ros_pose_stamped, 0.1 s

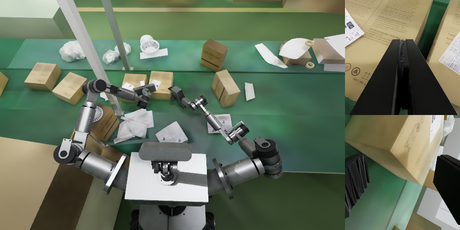R 599 12 111, 72 45 -52, 37 39 85, 63. L 626 227 133, 69 27 -67, 35 -93 -2, 0. Camera -190 -36 1198, 48 3 -87, 4 -100 -2
right_pose: {position: {x: 0.5993, y: 0.0124, z: 0.1114}, orientation: {x: 0.371, y: 0.789, z: 0.411, w: 0.265}}
right_gripper: {position: 0.0626}
left_pose: {position: {x: 0.6258, y: 0.2268, z: 0.1326}, orientation: {x: -0.900, y: -0.162, z: -0.398, w: 0.080}}
left_gripper: {position: 0.0000}

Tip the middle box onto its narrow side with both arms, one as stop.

right_pose: {position: {x: 0.5999, y: 0.0103, z: 0.1101}, orientation: {x: 0.372, y: 0.789, z: 0.411, w: 0.265}}
right_gripper: {position: 0.0611}
left_pose: {position: {x: 0.5942, y: 0.1977, z: 0.1217}, orientation: {x: -0.911, y: -0.104, z: -0.395, w: 0.049}}
